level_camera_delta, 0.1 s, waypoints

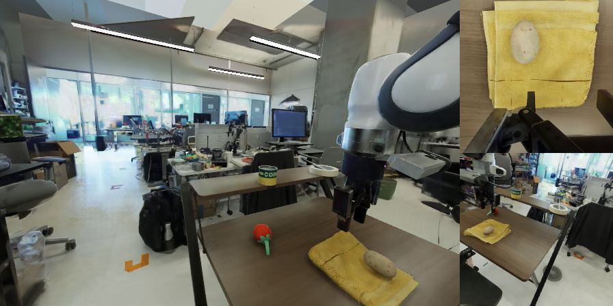R 287 221 359, 0 100 1, -87 0 -50, 68. Camera 340, 1 18 98, 100 -3 0

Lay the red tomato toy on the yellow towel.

R414515543498498500517
